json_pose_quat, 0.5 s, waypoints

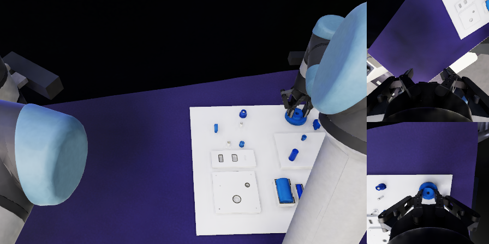R 533 -376 41, -1 0 -100, -16 -99 0, 31. L 331 252 317, 2 2 -100, -68 -73 -2, 85. Camera 7 61 803, 58 -11 -81, -19 -98 0
{"right": {"position": [0.533, -0.376, 0.041], "rotation": [0.001, 0.997, -0.080, -0.006], "gripper": 0.031}, "left": {"position": [0.331, 0.252, 0.317], "rotation": [0.011, -0.931, 0.365, -0.004], "gripper": 0.085}}

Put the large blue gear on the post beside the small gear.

{"right": {"position": [0.535, -0.377, 0.051], "rotation": [0.003, 0.997, -0.081, -0.002], "gripper": 0.026}}
